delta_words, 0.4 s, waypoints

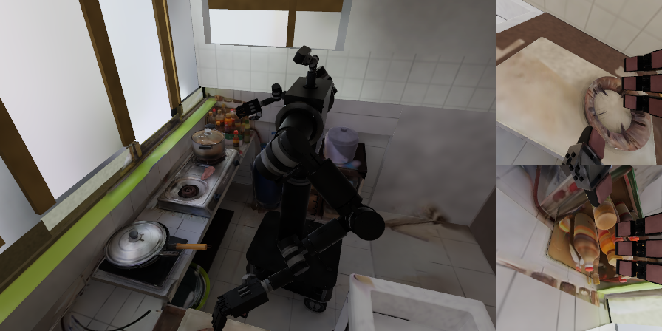R -16 970 2156, -28 94 -19, -90 -19 39, 63, tips -27 91 162, -23 156 182, -25 179 158, -24 197 129. L -34 1054 498, -55 78 29, 38 -7 92, 82, tips -27 -96 159, -5 -184 190, -12 -204 163, -11 -222 133. Camera 1226, 0 56 83, 100 0 0

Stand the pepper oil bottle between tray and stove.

R right 0 tipaway 0 close 45t502501499i489472475m487451458r489452462 L right 0 close 1t500500500i500500500m500500500r500500500
